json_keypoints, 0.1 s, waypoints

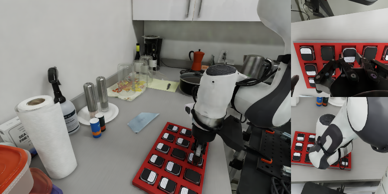R 329 249 37, 0 0 -100, -23 97 0, 41. Camera 248 645 483, 56 -67 -48, -76 -65 2
{"arm": {"points": [328.3, 248.9, 157.4, 335.7, 218.9, 37.5, 321.5, 278.2, 37.3]}}

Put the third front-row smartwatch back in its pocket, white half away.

{"arm": {"points": [326.4, 247.8, 155.4, 329.0, 237.2, 35.4, 324.1, 257.9, 35.3]}}
